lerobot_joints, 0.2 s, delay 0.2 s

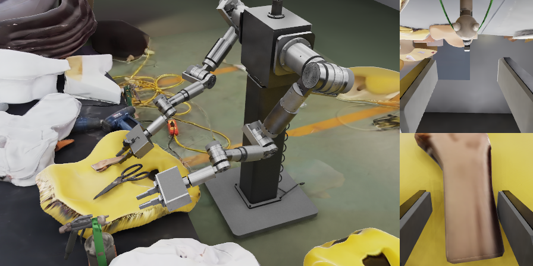R joints 143 -112 -110 -34 -29 44 41, 706 -7 474, 81 3 -58, 4 -100 1, 43. L joints -108 -110 73 -103 -8 45 -148, 706 447 619, 96 -4 -26, 4 100 -1, 39. Camera 872 1474 1597, -28 -78 -56, -94 34 0
{"right_j1.pos": 142.7, "right_j2.pos": -112.1, "right_j3.pos": -110.4, "right_j4.pos": -34.1, "right_j5.pos": -29.1, "right_j6.pos": 43.7, "right_j7.pos": 41.2, "right_grip.pos": 53, "left_j1.pos": -107.9, "left_j2.pos": -109.6, "left_j3.pos": 73.2, "left_j4.pos": -102.6, "left_j5.pos": -8.4, "left_j6.pos": 44.8, "left_j7.pos": -148.2, "left_grip.pos": 49}

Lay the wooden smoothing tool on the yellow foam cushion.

{"right_j1.pos": 142.7, "right_j2.pos": -112.1, "right_j3.pos": -110.4, "right_j4.pos": -34.2, "right_j5.pos": -29.1, "right_j6.pos": 43.7, "right_j7.pos": 41.2, "right_grip.pos": 71, "left_j1.pos": -107.9, "left_j2.pos": -109.6, "left_j3.pos": 73.2, "left_j4.pos": -102.3, "left_j5.pos": -8.8, "left_j6.pos": 44.5, "left_j7.pos": -148.3, "left_grip.pos": 47}
